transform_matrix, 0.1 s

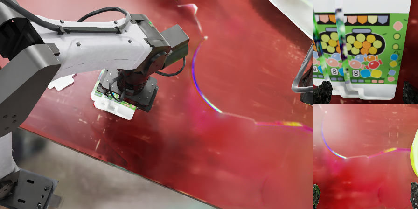R 274 -266 311, 47 0 -88, 2 -100 1, 94. L 258 50 30, -2 9 -100, -4 -100 -9, 74. Camera -1 -2 705, 37 -3 -93, 30 -94 15
right matrix: 0.884 0.019 0.467 0.274 0.021 -1.000 0.001 -0.266 0.467 0.009 -0.884 0.311; gripper: 0.094
left matrix: 0.999 -0.042 -0.016 0.258 -0.041 -0.995 0.089 0.050 -0.020 -0.089 -0.996 0.030; gripper: 0.074

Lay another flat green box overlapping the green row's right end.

right matrix: 0.884 0.019 0.467 0.274 0.021 -1.000 0.001 -0.266 0.466 0.009 -0.884 0.311
left matrix: 0.992 0.126 0.018 0.266 0.125 -0.990 0.057 0.091 0.025 -0.054 -0.998 0.055; gripper: 0.075
